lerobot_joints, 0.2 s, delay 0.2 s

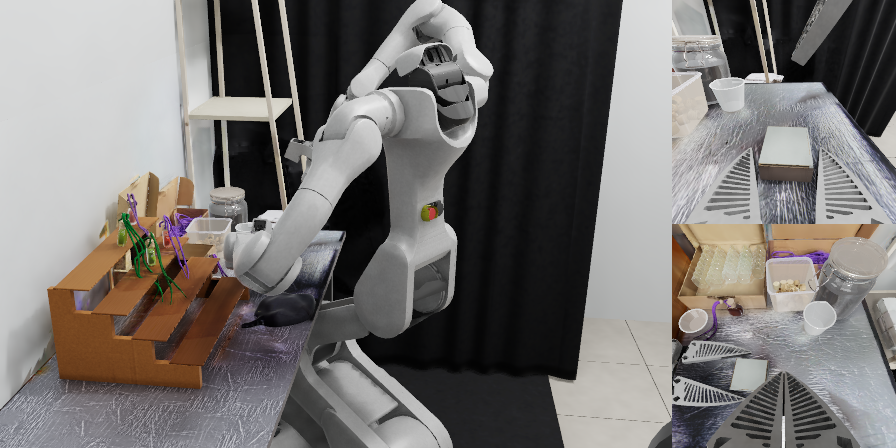R joints 47 -39 -149 -135 133 -9 -32, 207 -62 130, 40 25 -88, 54 -84 1, 0. L joints 99 54 20 -120 -31 17 -22, 178 24 22, 47 -75 -47, -85 -53 1, 81. Base. Camera -1224 1324 831, 63 -69 -34, -74 -67 0
{"right_j1.pos": 46.6, "right_j2.pos": -39.1, "right_j3.pos": -148.8, "right_j4.pos": -134.7, "right_j5.pos": 133.2, "right_j6.pos": -8.8, "right_j7.pos": -32.5, "right_grip.pos": 0, "left_j1.pos": 99.2, "left_j2.pos": 53.9, "left_j3.pos": 20.4, "left_j4.pos": -120.1, "left_j5.pos": -30.6, "left_j6.pos": 17.0, "left_j7.pos": -22.4, "left_grip.pos": 68, "forward.pos": 0.0, "left.pos": 0.0, "turn_left.pos": 0.0}

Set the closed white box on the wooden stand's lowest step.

{"right_j1.pos": 46.7, "right_j2.pos": -39.2, "right_j3.pos": -148.8, "right_j4.pos": -134.7, "right_j5.pos": 133.2, "right_j6.pos": -8.9, "right_j7.pos": -32.4, "right_grip.pos": 0, "left_j1.pos": 99.2, "left_j2.pos": 53.9, "left_j3.pos": 20.4, "left_j4.pos": -120.1, "left_j5.pos": -30.6, "left_j6.pos": 17.0, "left_j7.pos": -22.4, "left_grip.pos": 61, "forward.pos": 0.0, "left.pos": 0.0, "turn_left.pos": 0.0}
